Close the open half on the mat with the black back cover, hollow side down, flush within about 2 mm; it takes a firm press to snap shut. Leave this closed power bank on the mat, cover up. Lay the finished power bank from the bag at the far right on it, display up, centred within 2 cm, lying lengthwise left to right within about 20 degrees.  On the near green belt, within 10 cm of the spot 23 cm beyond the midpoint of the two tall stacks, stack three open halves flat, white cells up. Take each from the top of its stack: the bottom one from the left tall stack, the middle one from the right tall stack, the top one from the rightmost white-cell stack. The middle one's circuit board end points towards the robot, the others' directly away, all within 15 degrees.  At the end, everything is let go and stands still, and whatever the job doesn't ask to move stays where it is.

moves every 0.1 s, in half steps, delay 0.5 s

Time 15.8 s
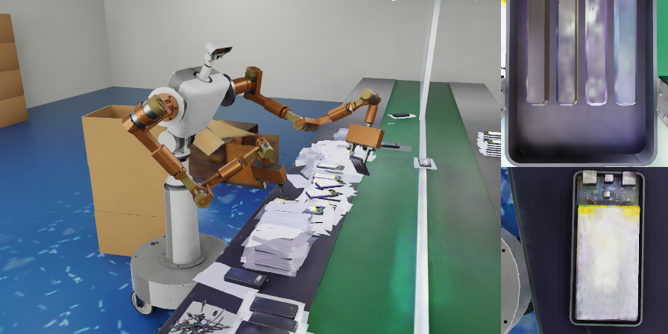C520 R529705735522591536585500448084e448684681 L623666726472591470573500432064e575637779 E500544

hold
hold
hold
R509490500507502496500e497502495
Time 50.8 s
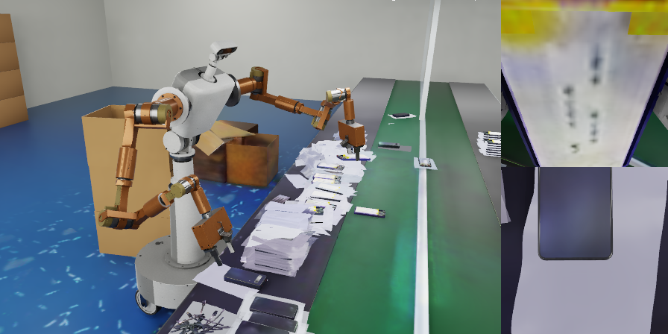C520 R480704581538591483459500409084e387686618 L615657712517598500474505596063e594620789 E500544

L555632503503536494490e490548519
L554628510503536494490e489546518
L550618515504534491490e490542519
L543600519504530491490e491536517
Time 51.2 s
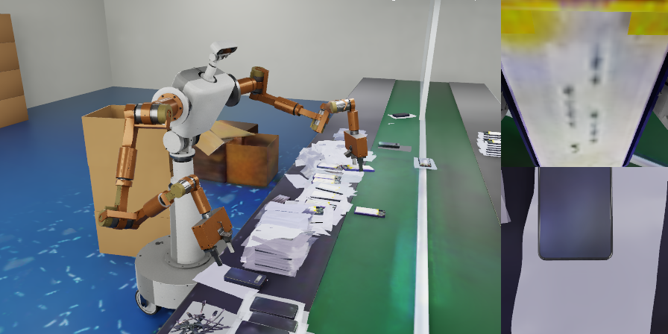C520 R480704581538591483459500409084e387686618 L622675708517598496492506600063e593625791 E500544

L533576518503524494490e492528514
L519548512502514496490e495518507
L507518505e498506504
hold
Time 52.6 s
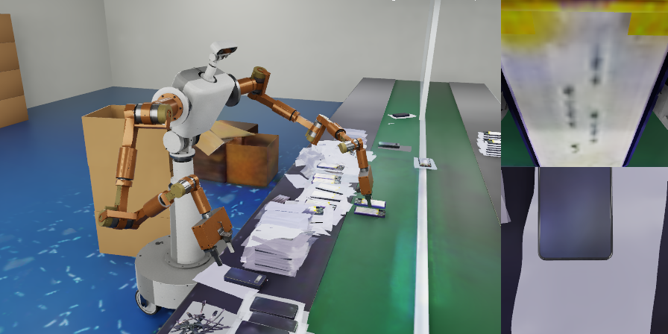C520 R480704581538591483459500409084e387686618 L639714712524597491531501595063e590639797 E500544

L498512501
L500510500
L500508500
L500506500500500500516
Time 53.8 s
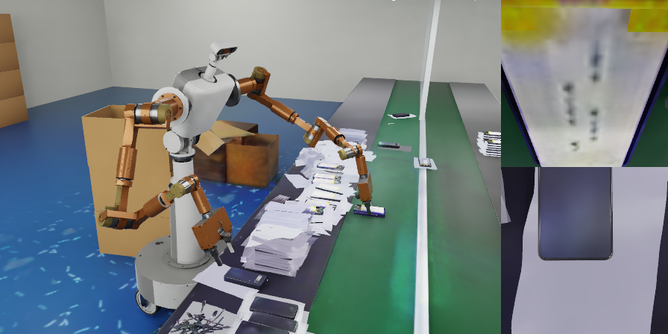C520 R480704581538591483459500409084e387686618 L638721712524597492531501595078e588641796 E500544

L495456499
L468438488499494503500
L442424480501488506500
L436418477502488508500
L432418474502488508500
L432416474501488506500
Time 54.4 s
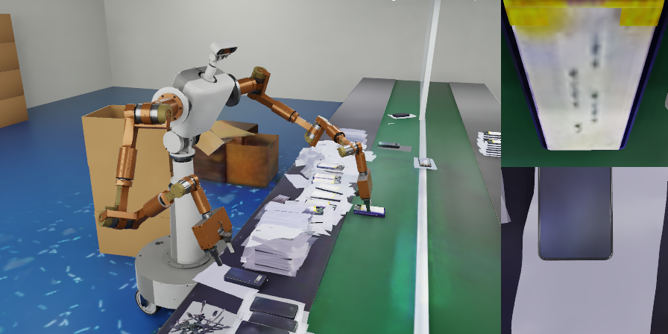C520 R480704581538591483459500409084e387686618 L637715712524597492532500595078e589639796 E500544

L432416474500488507500
L432418474500488507500
L433418476502488508500
L461452484500494504500
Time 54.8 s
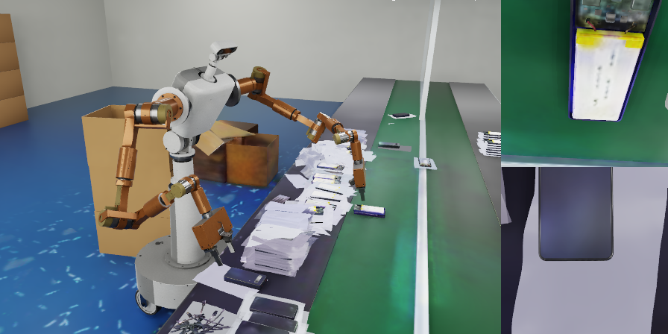C520 R480704581538591483459500409084e387686618 L625698709520598496522500598078e590634793 E500544

L489484493
hold
hold
L469510486e487506485
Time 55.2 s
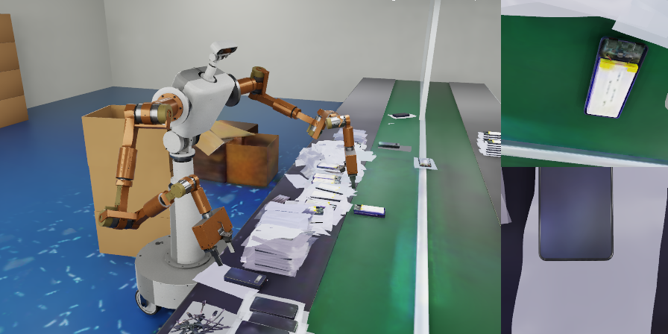C520 R480704581538591483459500409084e387686618 L611681704514599498512500599078e590629788 E500544

L387534448503500501500e452522449
L294556415e411538413
L240558407e383546401
L249546426e383540415
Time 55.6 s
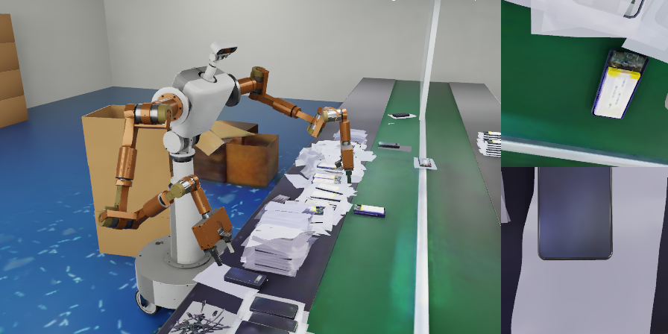C520 R480704581538591483459500409084e387686618 L608678702514599497513501599078e587628783 E500544

L327526458e417526446
L429510485e466512480
L487502498
hold
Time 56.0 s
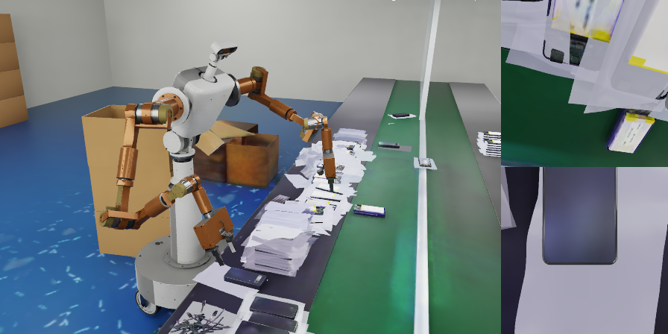C520 R481704582539591483459500409084e387686618 L573688689514599499510500599078e575632773 E500544

hold
hold
L506512499498500492500
L511522498495500484500
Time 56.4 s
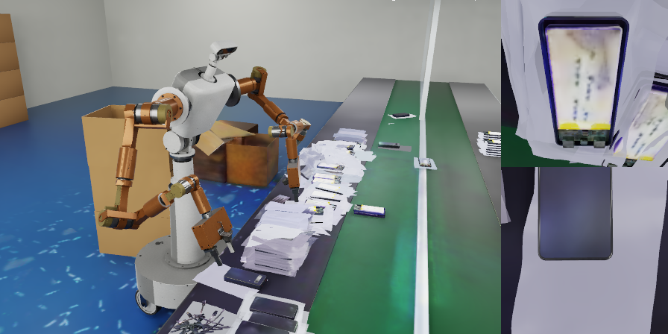C520 R480704581538591483459500409084e387686618 L550691683513599499513500599078e562637763 E500544

L512526500496500481500
L507520500499500487500
L506520499499500487500e502496499
L511524498497500483500e502496499
L513526499497502483500
L509518499499500487500
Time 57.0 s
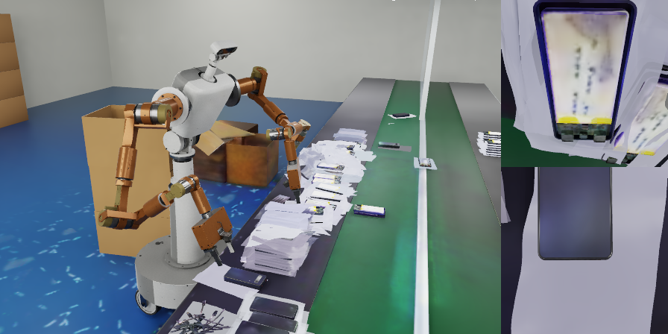C520 R480704581538591483459500409084e387686618 L553694682522597496512501599078e562638764 E500544

L503520501
L500526500
L500530500
L501528502e504500502
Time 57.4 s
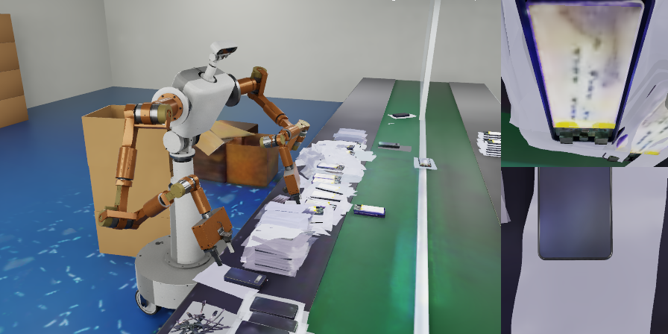C520 R480704581538591483459500409084e387686618 L555699682533594495513501599078e561638764 E500544

L498516501501500502468e507494500
L500506500501500502468
L502500499500500500484
L500498500500500500484
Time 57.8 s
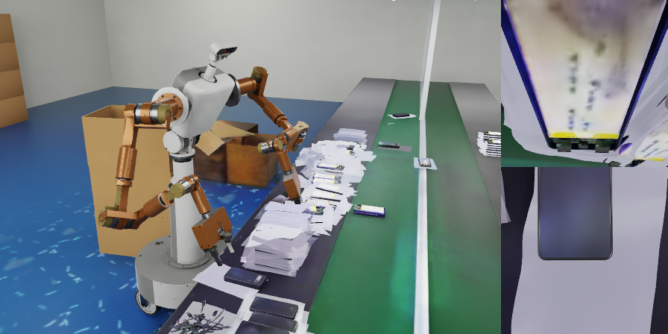C520 R480704581538591483459500409084e387686618 L555704682536593495513501599078e560640764 E500544

L500500500500500500484
L500490500
L500480500
L505466501
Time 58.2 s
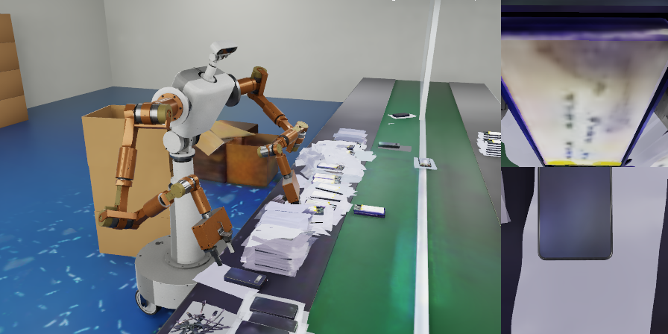C520 R480704581538591483459500409084e387686618 L554707682535594496513500599064e560640764 E500544

L508456502
L536434514499506498490
L561418525500512500490
L575412530500512500490e578450538
L573412530497512499490e571450540
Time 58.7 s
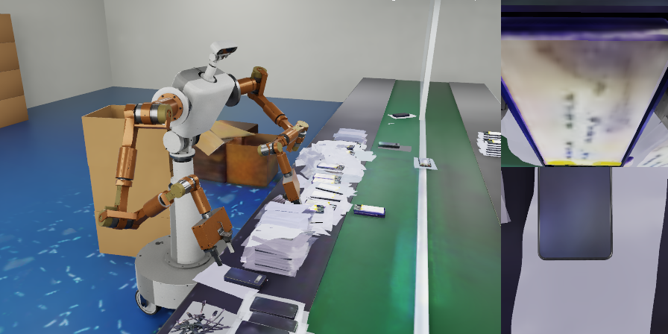C520 R480704581538591483459500409084e387686618 L554703683535594496513500599063e562638764 E500544

L573412530497512499490
L573414530500512500490
L573412530500512500490
L573412530500512500490
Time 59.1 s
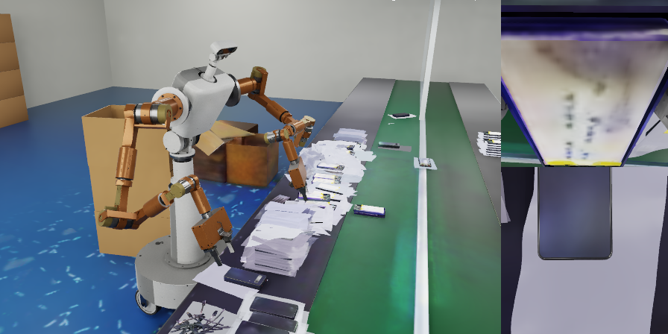C520 R480704581538591483459500409084e387686618 L565688687534594493520500598063e572631768 E500544

L542448517500508500490
L512484505
hold
hold
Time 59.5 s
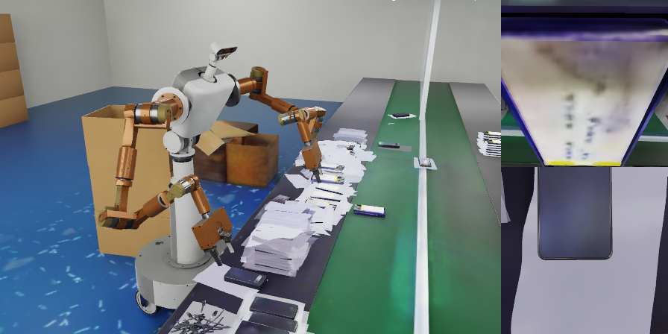C520 R480704581538591483459500409084e387686618 L579670693534594489529500596063e584622776 E500544

hold
hold
hold
L518518499498500501490e502516508
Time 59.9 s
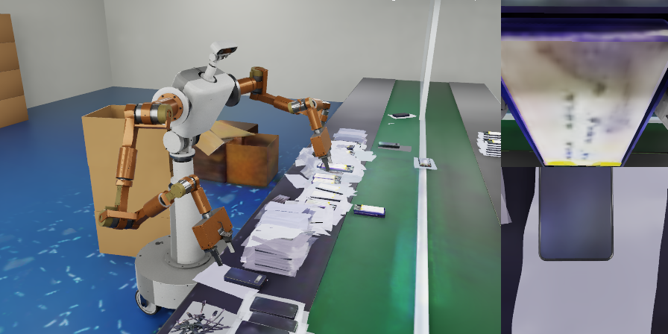C520 R480704581538591483459500409084e387686618 L585663696533594488532500595063e588617780 E500544

L566564499496500505490e506554534
L625622516495498507490e507598565
L672668553497496506490e505622592
L682688591503496501490e497622603
L657674612507498496490e492600595
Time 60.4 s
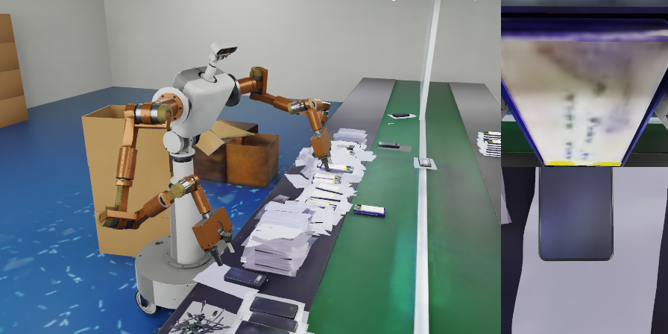C520 R480704581538591483459500409084e387686618 L586663695533593487533501594063e589622783 E500544

L598618589507500496490e491564565
L536552542e495526528
L504508507
hold
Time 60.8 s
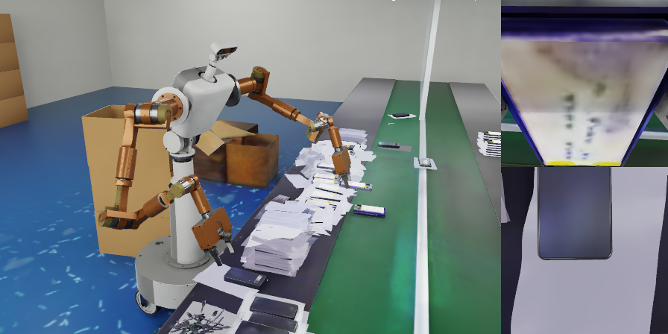C520 R480704581538591483459500409084e387686618 L619694703531594486532504595063e589638795 E500544

hold
hold
hold
L499512498
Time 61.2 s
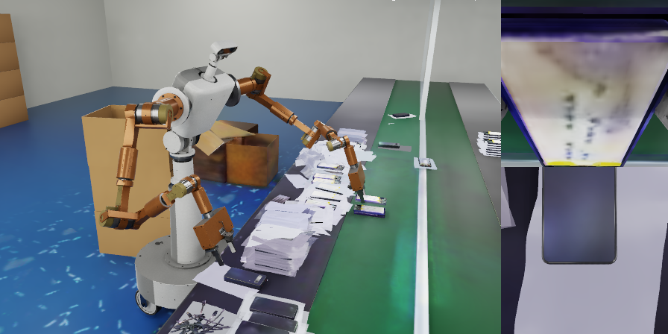C520 R481704582538591483459500409084e388686618 L631709717533594489531500595063e588649806 E500544

L499524498
L499520498
L500520500
L500526500
L500520500
L500512500
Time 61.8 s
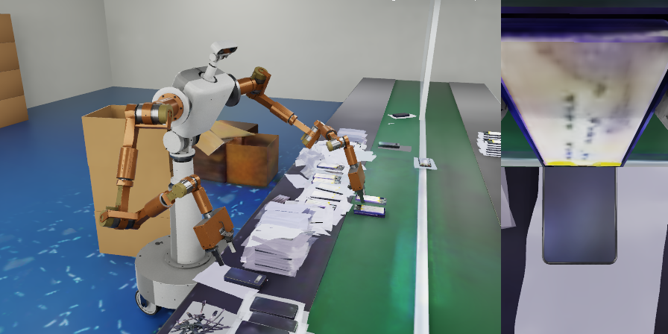C520 R481704582538591483459500409084e388686618 L632710716533594488532501595063e588649806 E500544

L500512500
L500510500
L500508500
L500504500500500500522
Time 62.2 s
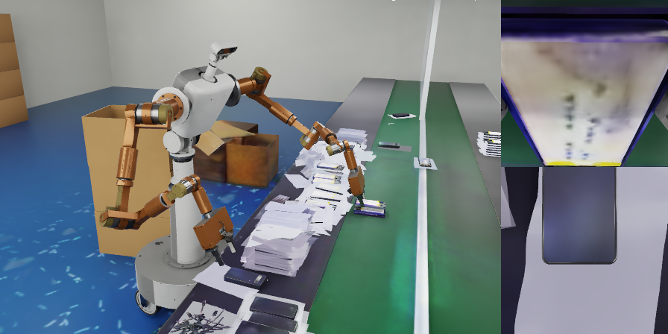C520 R481704582538591483459500409084e388686618 L632716717533594489531500595063e587651806 E500544

L499502498500500500522
L499500498500500500510
hold
hold
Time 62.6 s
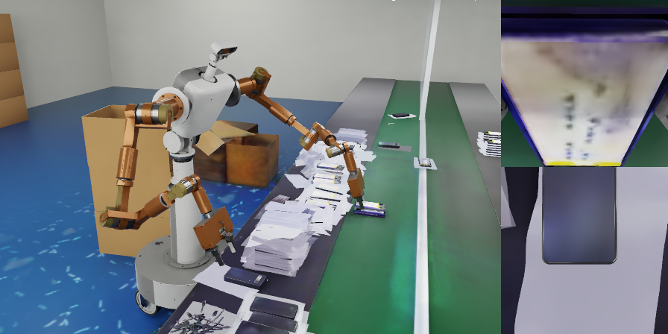C520 R481704582538591483459500409084e388686618 L632717716533594489531500595063e586651806 E500544

hold
L500490500
L500480500
L499466503
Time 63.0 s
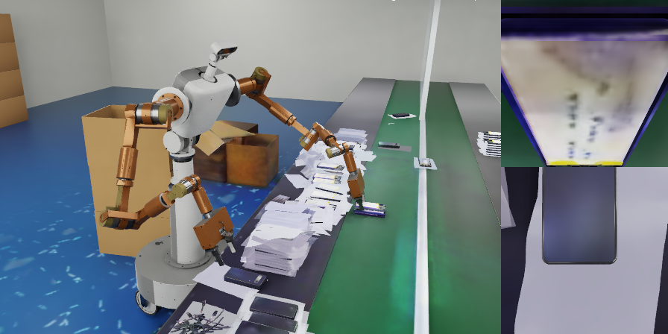C520 R481704582538591483459500409084e388686618 L631717716533594489531501595084e586651806 E500544

L499456507
L501424513
L499396519
L500386521
L500386521
L501432511
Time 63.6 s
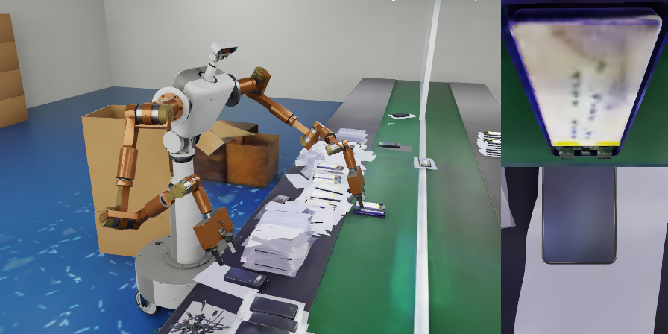C520 R481704582538591483459500409084e388686618 L631711717533594489532500595084e588649807 E500544

L501480502
hold
hold
hold
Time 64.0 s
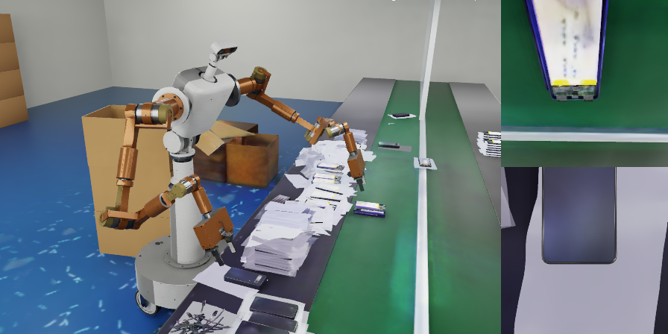C520 R481704582538591483459500409084e388686618 L631689721533594489532500595084e593643809 E500544

hold
R505510497
R510522497
R512524498
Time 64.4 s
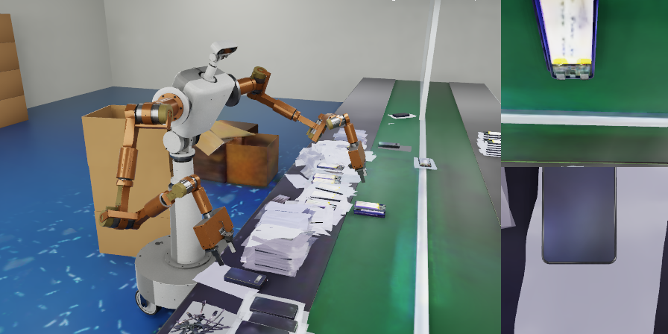C520 R481704582539591483459500409084e388686618 L631685721533594488532501595084e594641810 E500544

R512524498
R514524497
R512524498
R512524498
R513524495
R513524495
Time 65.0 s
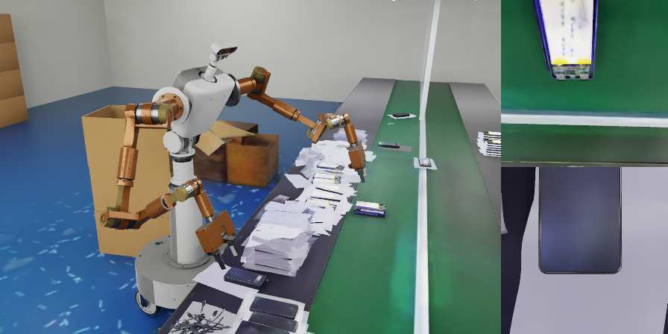C520 R483708581539591483459500409084e388687620 L631685721533594488532501595084e594641810 E500544

R506526499
R501528502
R500528500
R500528500e489500504
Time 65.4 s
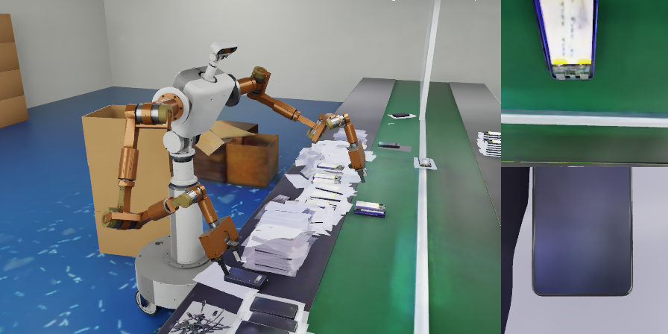C520 R486713580539591483459500409084e389687621 L631685721533594488532501595084e594641810 E500544

R498518501
R498506501500500500462
R500500500500500500462
R500500500500500500481
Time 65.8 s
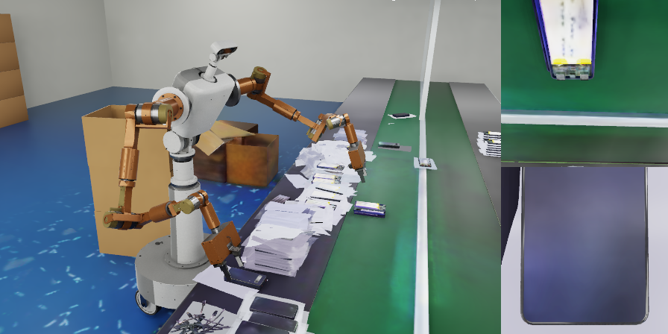C520 R487719580539590483459500409084e389688623 L631685721533594488532501595084e594641810 E500544

R500500500500500500483
R500500500500500500483
R500500500500500500483
R500490500
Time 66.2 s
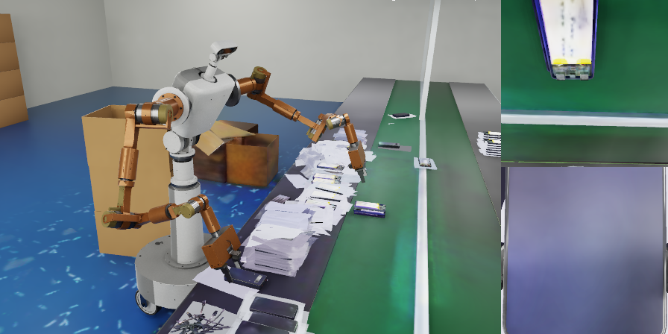C520 R487721580539591483459500409064e387688624 L631685721533594488532501595084e594641810 E500544

R500480500
R495472499
R492466498
R468448497500484500490
R445430497500468500490
R433426492500464500490
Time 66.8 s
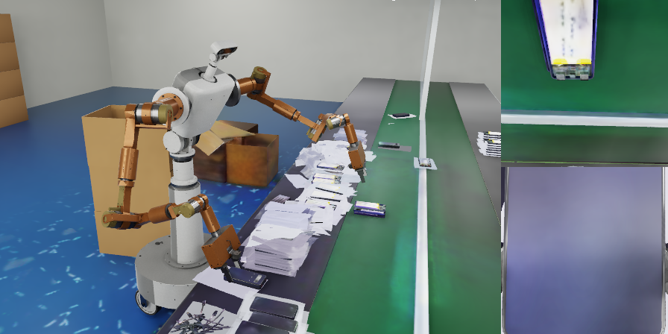C520 R487720581538591483460500409064e387688622 L631685721533594488532501595084e594641810 E500544

R433426492500462500490
R433426492500462500490
R433426495500462500490
R434426496500462500490
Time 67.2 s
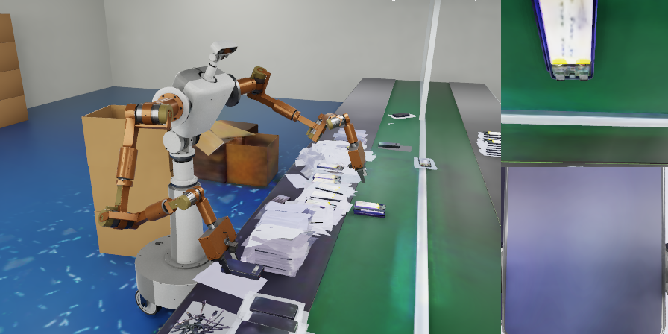C520 R481709581540591488471501404064e383684616 L631685721533594488532501595084e594641810 E500544

R434426494498464501490
R463458496498480501490e468460472
R489488497e485482490
hold
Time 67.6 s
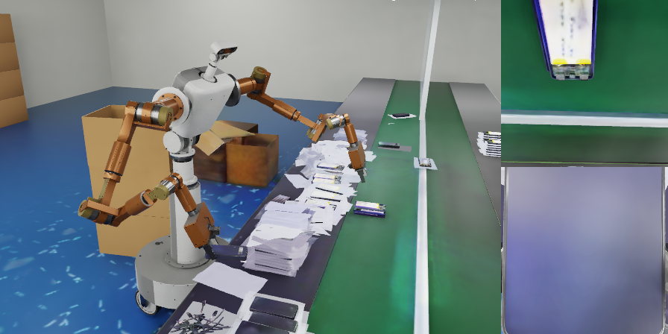C520 R467693580542591501499501400064e371674606 L631685721533594488532501595084e594641810 E500544

hold
hold
hold
R503512514503498501490e505512509
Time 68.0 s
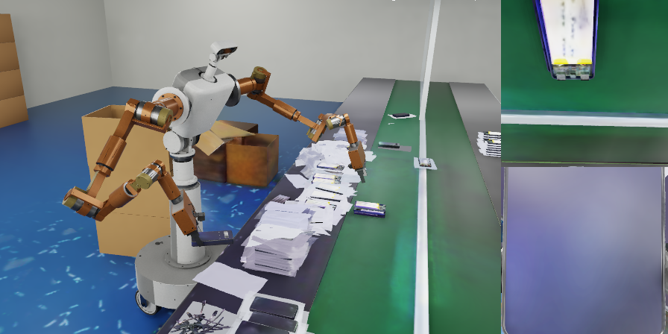C520 R458684579541591507515500401064e364666600 L631685721533594488532501595084e594641810 E500544

R515544554509490504490e525538532
R530578609517480506490e553572560
R552594666525468507490e583594588
R575588715528454505490e614602610
R591564750529444502490e639594625
R596530770524436498490e654576635
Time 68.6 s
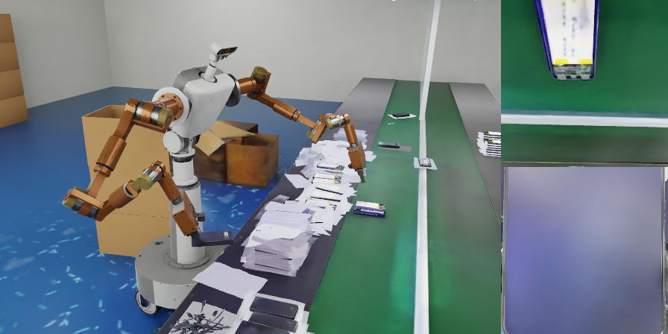C520 R459688583540591510518503402064e368670605 L631685721533594488532501595084e594641809 E500544

R589494770519432493490e658554637
R571466747515434489490e648530632
R553452707508442486490e626510614
R533452657502454487490e595498588
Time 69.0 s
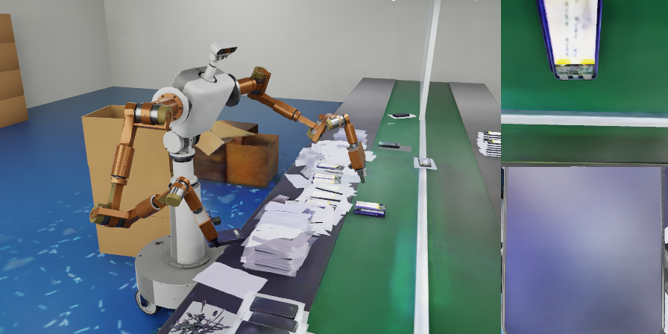C520 R472706625527588538547522414064e388687624 L631685720533594488532501595084e594641809 E500544

R516466592500472493490e559494554
R506486534501488497490e524496521
R501498506
hold
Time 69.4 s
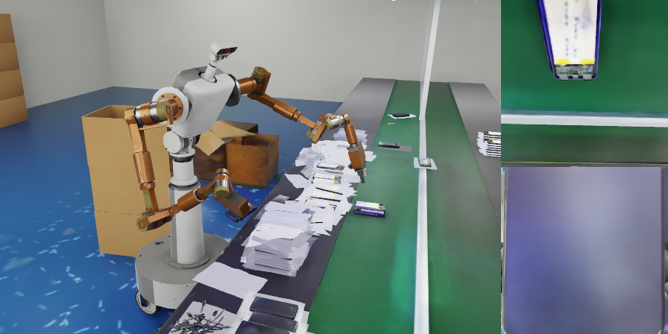C520 R487702677510583556582525448064e415695648 L631685720533594488532501595084e594641809 E500544

hold
hold
R521504516499502498490e510498510
R575518559496504498490e540492535
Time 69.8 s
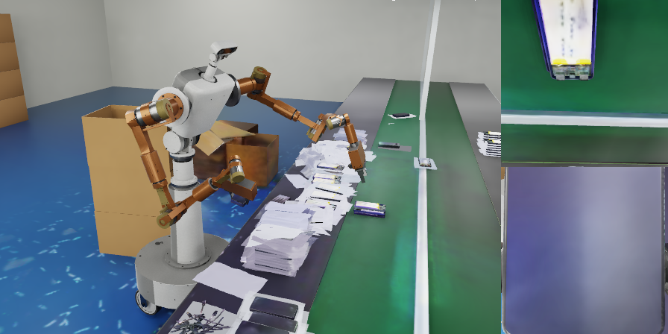C520 R489697689505582557589522460064e426695659 L631685721533594488532501595084e594641810 E500544

R630532607490504494490e572482562
R660538641482502489490e590472580
R653536649474498483490e589464582
R623528630473496481490e573464571
R576512583480496486490e546474547
R531502533492498493490e518488520
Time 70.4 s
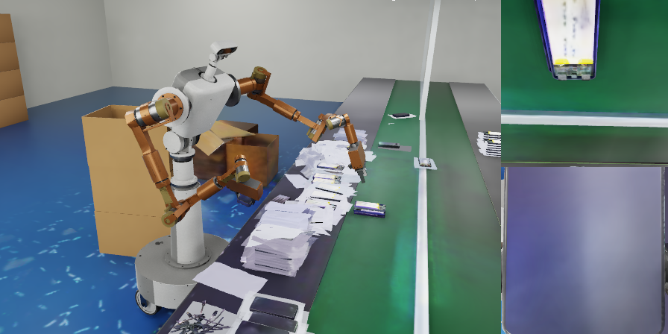C520 R504701699509584553588519456064e432693665 L631685720533594488532501595084e594641809 E500544

R506500506
hold
hold
hold
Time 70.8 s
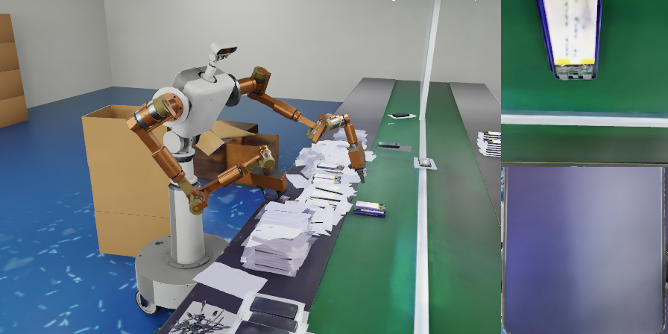C520 R529708726517591539590501456064e446687677 L631685721533594488532501595084e594641809 E500544

R500512500
R500524500
R499520498
R499520498e499506478
R500524500e497506474
R499520498
